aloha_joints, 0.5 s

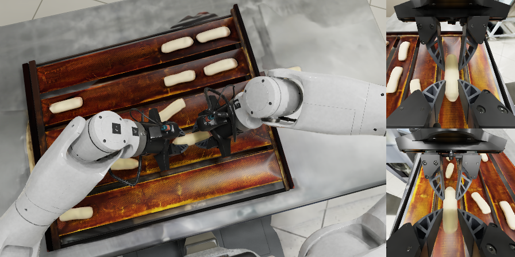R joints 23 -30 -42 -122 62 23 31, 318 -64 154, 1 60 -80, 100 -1 0, 28. L joints 51 -48 -41 -119 -12 54 -62, 319 -23 149, -1 -63 -78, -100 2 0, 28. Camera 153 -6 940, 24 -6 -97, -24 -97 0
[0.885, -0.842, -0.719, -2.069, -0.215, 0.943, -1.086, 0.31, 0.410, -0.523, -0.725, -2.127, 1.084, 0.409, 0.542, 0.32]

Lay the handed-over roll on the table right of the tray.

[0.885, -0.842, -0.719, -2.069, -0.215, 0.943, -1.086, 0.56, 0.410, -0.523, -0.725, -2.127, 1.084, 0.409, 0.542, 0.29]
